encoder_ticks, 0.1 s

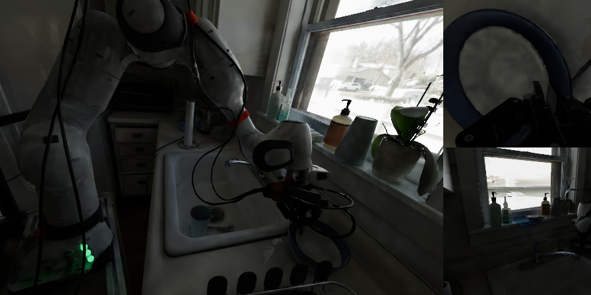R joints 7 29 -35 -118 4 155 -39, 559 -329 61, 9 -31 -95, -24 92 -32, 14. Camera 85 -500 506, 55 72 -42, 82 -56 11
2127,2382,1649,705,2092,3812,1600,14

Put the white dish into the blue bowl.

2132,2378,1642,707,2086,3805,1604,14
